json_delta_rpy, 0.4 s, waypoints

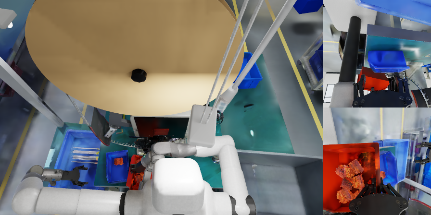R 172 219 424, -18 55 -81, 2 83 56, 7. L 153 485 385, 11 -69 -72, 97 22 -6, 72. Camera -36 45 1550, 47 2 -88, 2 -100 -1

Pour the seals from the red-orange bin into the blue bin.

{"right": {"position": {"x": -5.8, "y": 27.8, "z": 38.4}, "rotation": {"roll": 6.5, "pitch": -14.2, "yaw": 18.4}, "grip": 0.00}, "left": {"position": {"x": 0.1, "y": -0.1, "z": -0.1}, "rotation": {"roll": 0.0, "pitch": -0.1, "yaw": 0.0}, "grip": 1.00}}
